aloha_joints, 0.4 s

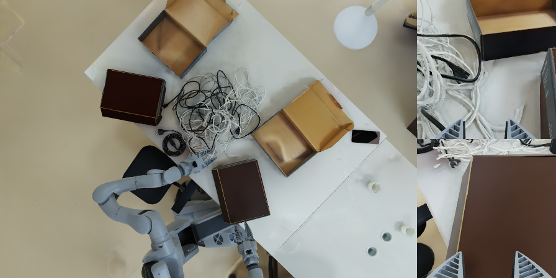R joints -44 -70 -45 -137 49 -46 44, 115 5 166, 2 71 -70, 100 -3 0, 48. L joints 151 25 -57 -157 -75 49 20, 86 423 140, 76 10 -64, 14 -99 1, 38. Base. Camera 112 486 2033, -1 1 -100, 95 -30 -2
[2.640, 0.438, -0.997, -2.732, -1.302, 0.853, 0.345, 0.32, -0.765, -1.228, -0.780, -2.385, 0.847, -0.798, 0.767, 0.40, 0.000, 0.000, 0.000]

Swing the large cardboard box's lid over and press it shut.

[2.640, 0.438, -0.997, -2.732, -1.302, 0.853, 0.345, 0.33, -0.763, -1.229, -0.776, -2.385, 0.848, -0.799, 0.771, 0.41, 0.000, 0.000, 0.000]
